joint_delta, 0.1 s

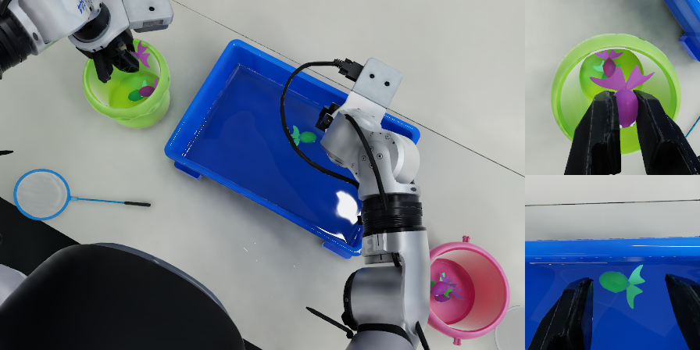R joints -68 -14 27 40 87 50 -52, 385 -45 64, 45 7 -89, -3 -100 -10, 51. L joints -93 71 -88 19 -48 52 -53, 315 246 127, 12 -17 -98, -72 -70 3, 15. Camera 111 -44 744, 22 11 -97, 44 -90 0

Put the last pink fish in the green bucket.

R491508510491492501498501 L503502499498501499504495
